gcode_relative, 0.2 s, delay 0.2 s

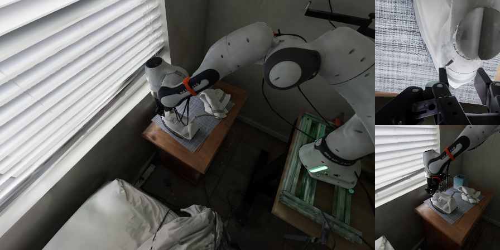R 747 102 75, 0 -1 -100, 1 100 -1, 32. Camera 367 494 818, 26 -45 -86, -86 -51 0

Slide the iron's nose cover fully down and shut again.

G91 G1 X0.0 Y0.0 Z0.0 A0.0 B0.0 C0.0 S0.2
